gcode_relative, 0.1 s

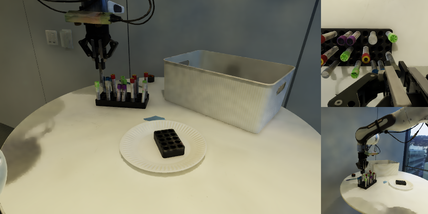R 560 129 137, -3 0 -100, -29 96 1, 16. Camera -57 -355 346, 83 34 -44, 39 -92 3

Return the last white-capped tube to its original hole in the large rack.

G91 G1 X0.0 Y-0.3 Z-3.1 A0.0 B0.0 C0.0 S0.1
